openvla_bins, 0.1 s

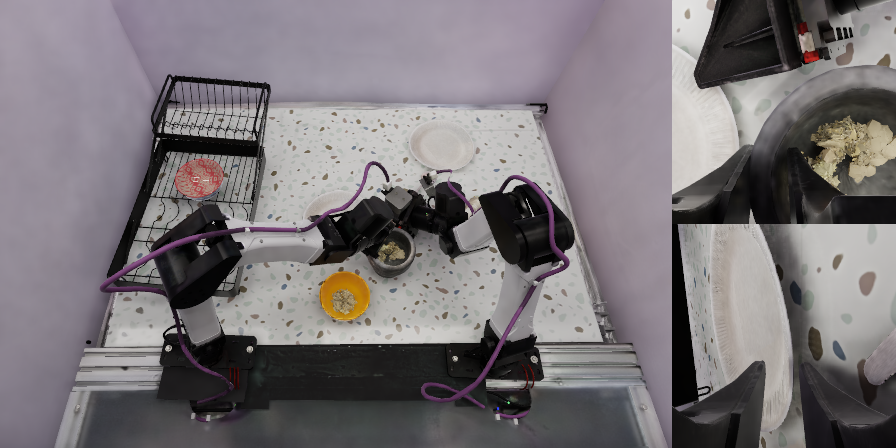R 106 -10 1056, -76 -25 60, 45 45 77, 22. L 97 27 970, 50 -19 85, 75 58 -31, 19. Camera 942, 1 -49 -87

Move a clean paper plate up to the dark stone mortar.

133 124 122 128 127 128 62 128 128 128 128 128 128 0
